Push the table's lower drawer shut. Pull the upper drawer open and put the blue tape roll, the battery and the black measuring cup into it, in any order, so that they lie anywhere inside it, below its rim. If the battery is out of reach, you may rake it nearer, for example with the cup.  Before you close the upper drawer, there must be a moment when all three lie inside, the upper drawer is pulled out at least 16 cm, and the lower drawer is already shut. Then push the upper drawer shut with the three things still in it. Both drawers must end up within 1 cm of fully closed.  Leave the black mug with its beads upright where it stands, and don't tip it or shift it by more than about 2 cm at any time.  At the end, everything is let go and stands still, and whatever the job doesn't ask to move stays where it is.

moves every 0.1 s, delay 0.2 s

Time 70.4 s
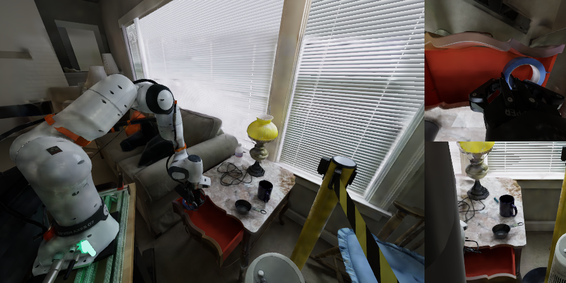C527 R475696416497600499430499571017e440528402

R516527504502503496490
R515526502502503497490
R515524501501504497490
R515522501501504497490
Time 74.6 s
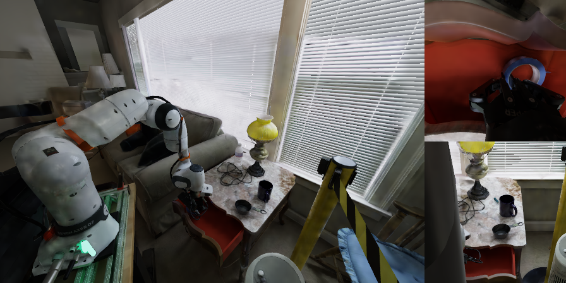C527 R480710418500600500431500573017e445543402

R499501500500501500520
R499501500500501500520
R499501500500501500519
R499501500500500500511
hold
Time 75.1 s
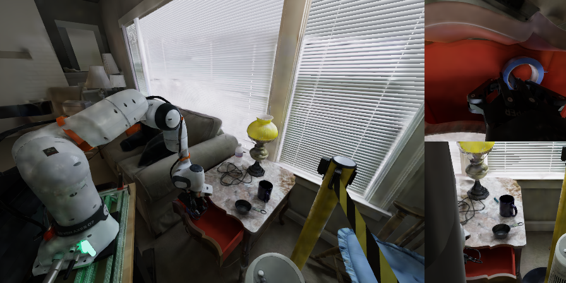C527 R480710417500600500431500573030e445543402

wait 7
R500488500
R500475500
R500456500500496500500
R500440500500491500500
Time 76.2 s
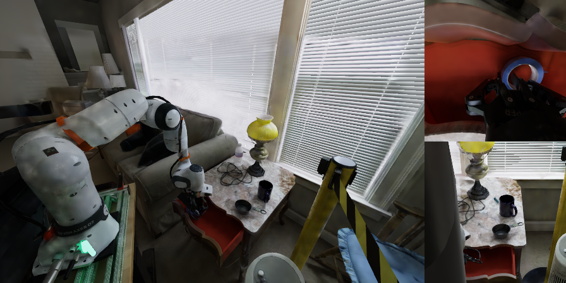C527 R479709417500600500431500573036e444542402

R499433499500483501500
R497432498499477502500
R495434496499473503500
R494436494499471503500
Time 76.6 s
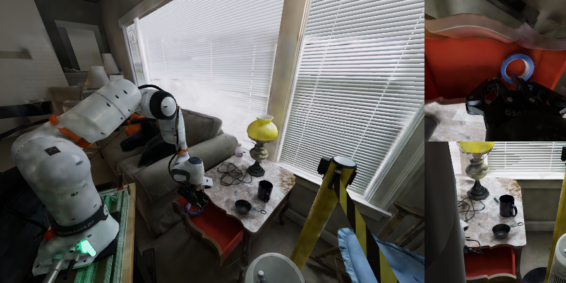C527 R481696419503600500425502566036e441531402

R495440493499471503500
R497442492499470503500
R505450491499470503500
R513457490499470503500e489464480
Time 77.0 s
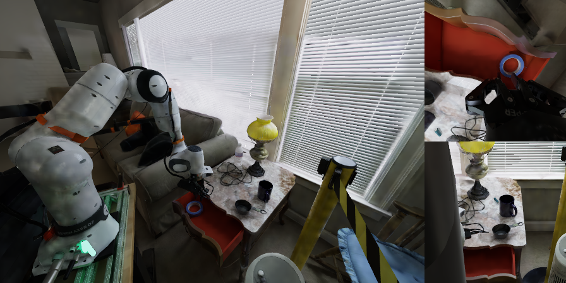C527 R481679419503600500410502544036e436515398

R526468487499471503505
R536478486499471502505
R529487489499478502500
R533493490500479502500
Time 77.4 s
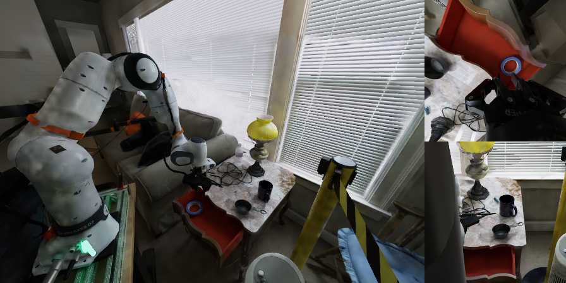C527 R486667417502600500402502518039e433506393

R539496492500477502500
R535497495500481502500
R541497494500479502506
R545498493500477502506
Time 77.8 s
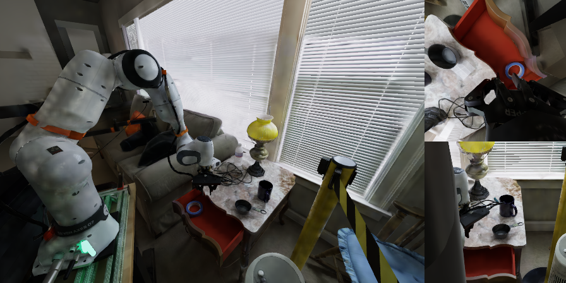C527 R494665413502600500400502498041e436504390

R539500495500481502505
R543501493500480502500
R547503491499477502500
R540504493499480502500
